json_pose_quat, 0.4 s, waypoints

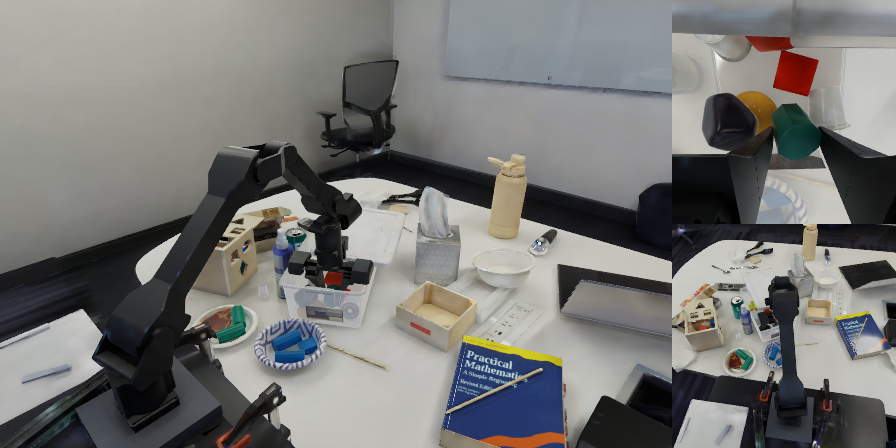R 463 114 73, 11 7 -99, 48 -88 -1, 37. Camera -104 -474 646, 63 64 -44, 70 -72 -3
{"arm": {"position": [0.463, 0.114, 0.073], "rotation": [0.021, -0.967, -0.247, -0.063], "gripper": 0.037}}

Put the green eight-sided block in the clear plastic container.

{"arm": {"position": [0.462, 0.113, 0.066], "rotation": [0.021, -0.966, -0.249, -0.062], "gripper": 0.052}}
